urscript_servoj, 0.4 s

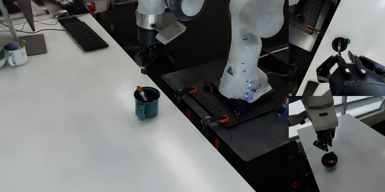R joints -17 -19 2 -160 1 144 43, 369 -102 215, 4 -3 -100, 86 50 2, 34. Camera 770 690 735, -36 -73 -59, -90 44 0
servoj([-0.2988, -0.3306, 0.0280, -2.7894, 0.0107, 2.5132, 0.7487])
rq_move(155)

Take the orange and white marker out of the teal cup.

servoj([-0.3693, -0.1450, 0.0506, -2.8074, -0.0744, 2.7190, 0.8809])
rq_move(156)
